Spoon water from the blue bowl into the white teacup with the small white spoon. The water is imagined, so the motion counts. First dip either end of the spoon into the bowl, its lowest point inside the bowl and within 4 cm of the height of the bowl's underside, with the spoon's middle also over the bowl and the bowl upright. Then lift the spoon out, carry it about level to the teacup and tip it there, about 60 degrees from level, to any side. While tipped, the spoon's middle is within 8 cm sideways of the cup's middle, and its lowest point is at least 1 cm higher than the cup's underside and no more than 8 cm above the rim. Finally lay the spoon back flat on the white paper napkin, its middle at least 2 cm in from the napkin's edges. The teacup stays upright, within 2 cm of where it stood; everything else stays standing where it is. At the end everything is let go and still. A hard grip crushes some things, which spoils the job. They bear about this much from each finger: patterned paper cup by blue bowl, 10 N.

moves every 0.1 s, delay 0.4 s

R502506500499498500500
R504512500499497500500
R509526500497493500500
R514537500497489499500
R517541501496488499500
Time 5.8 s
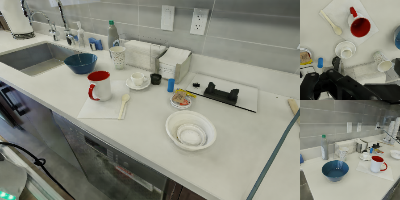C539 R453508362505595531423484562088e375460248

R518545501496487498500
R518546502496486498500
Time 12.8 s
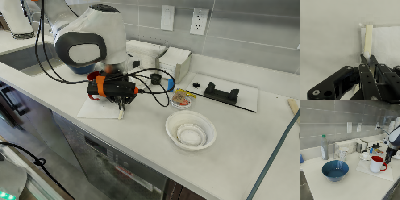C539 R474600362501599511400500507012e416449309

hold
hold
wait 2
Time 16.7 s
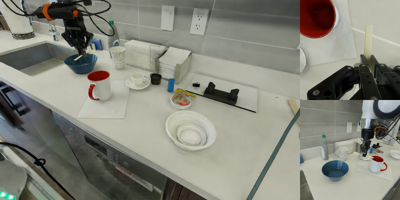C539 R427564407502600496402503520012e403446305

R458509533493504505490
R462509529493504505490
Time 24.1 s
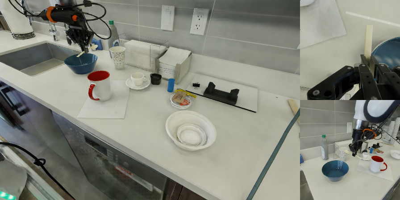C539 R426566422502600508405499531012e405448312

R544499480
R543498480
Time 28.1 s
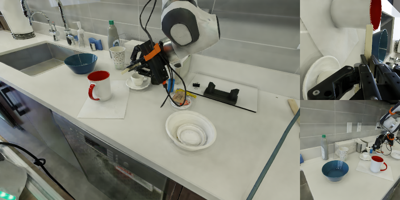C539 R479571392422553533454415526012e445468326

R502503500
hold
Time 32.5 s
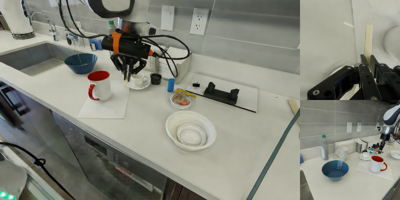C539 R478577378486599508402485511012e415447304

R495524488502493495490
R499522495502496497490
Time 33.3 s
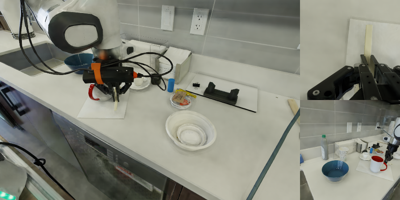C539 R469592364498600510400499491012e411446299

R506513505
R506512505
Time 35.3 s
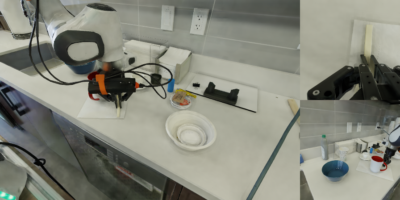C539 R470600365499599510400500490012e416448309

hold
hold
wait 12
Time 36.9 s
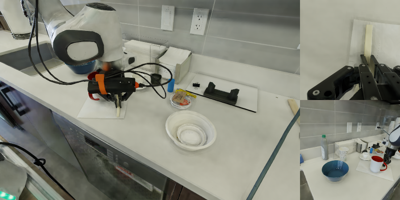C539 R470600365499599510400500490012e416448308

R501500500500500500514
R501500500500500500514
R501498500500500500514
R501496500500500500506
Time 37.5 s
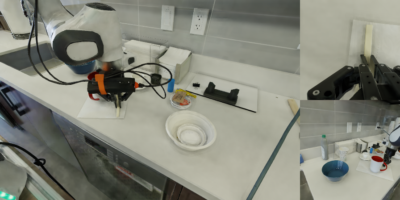C539 R469600365499599511400500490015e416448308

R502465499
R504452499
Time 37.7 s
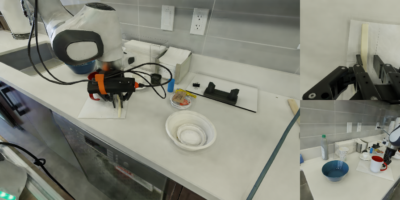C539 R470600365499599511400500490026e415448308

R507439499
R511431499
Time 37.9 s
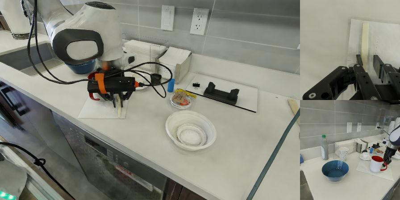C539 R470599365499599511401500490025e415448307

R513433499
R513437499
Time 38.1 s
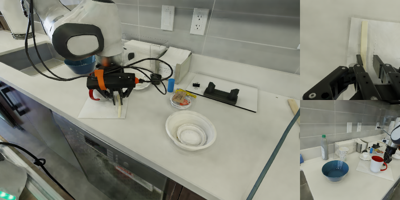C539 R470595365499599510401500490025e413447303

R512451499
R510462500
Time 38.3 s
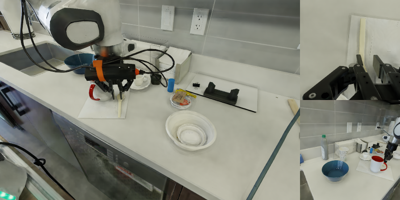C539 R470587365498599511401500489025e410445296

R508478500
R506489500
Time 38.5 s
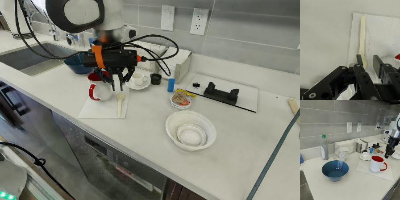C539 R472577365498599512401500490025e406445289

R506497500
R505499500497501499500
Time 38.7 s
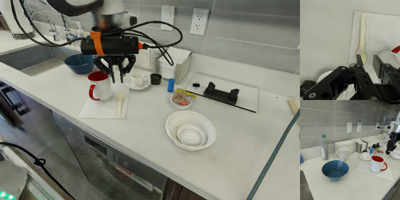C539 R473569365498599513401500490025e403445284

R506500500
R506500500
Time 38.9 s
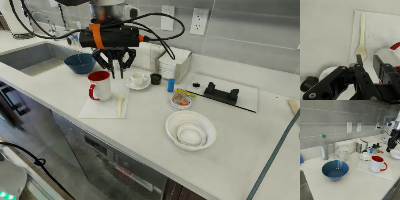C539 R473565365498599513401500490025e402445282

R505500501
R504500502
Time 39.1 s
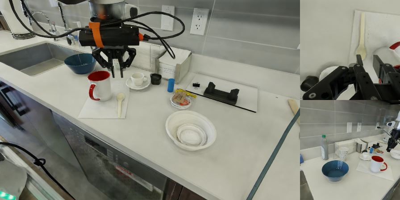C539 R473565365498599513401500490025e401445281

R503501502
R502502502
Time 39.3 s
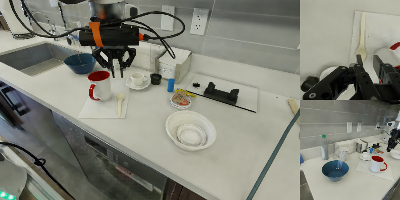C539 R474565365499599512400500490025e401445281

R501502501
hold
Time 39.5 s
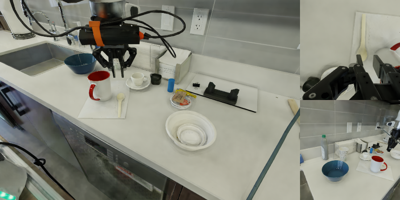C539 R474565365499599512400500491025e401445281

hold
hold
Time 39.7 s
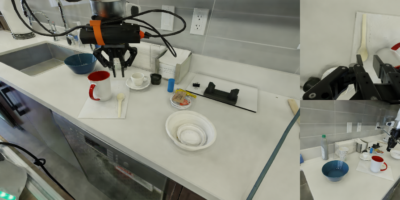C539 R474565365499599511400500491025e402445282

hold
hold
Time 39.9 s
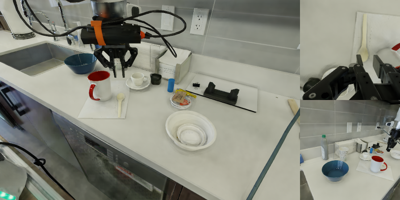C539 R475565365499599510400500491025e402445283

hold
hold
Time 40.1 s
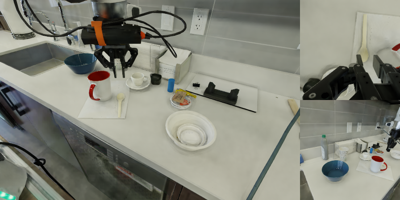C539 R475565365499599510400500491025e402445283

hold
hold
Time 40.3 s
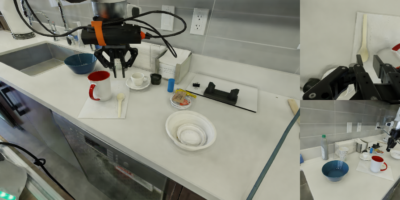C539 R475565365499599510400500491025e402445283

hold
hold
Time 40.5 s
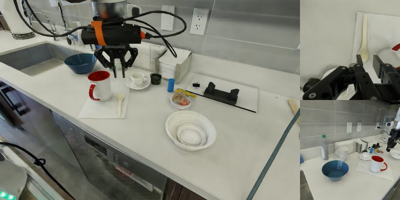C539 R475565365499599510400500491025e402445283

hold
hold
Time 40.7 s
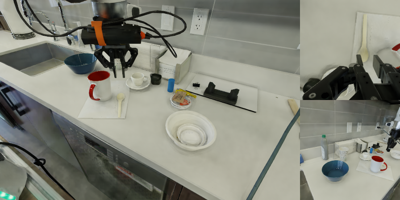C539 R475565365499599510400500491025e402445283

hold
hold
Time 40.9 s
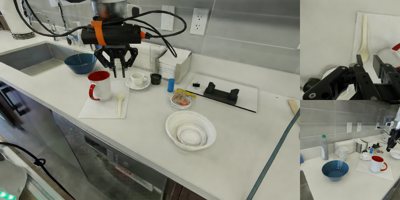C539 R475565366499599510400500491025e402445283

done
